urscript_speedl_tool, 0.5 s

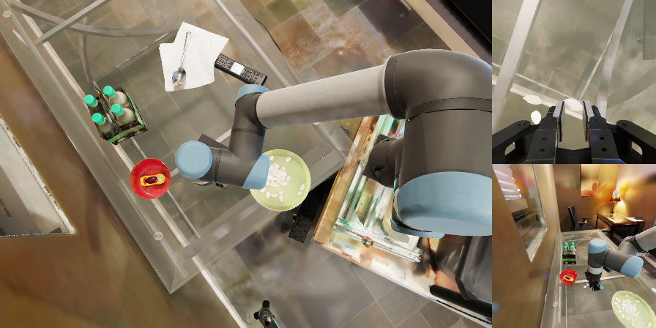R -103 929 121, 1 100 0, 87 -1 -49, 18. Camera 975, 0 99 17, 100 0 0

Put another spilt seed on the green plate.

speedl(in_tool([0.069, 0.217, -0.004, 0.00, 0.00, 0.00]), a=5)
rq_move(203)
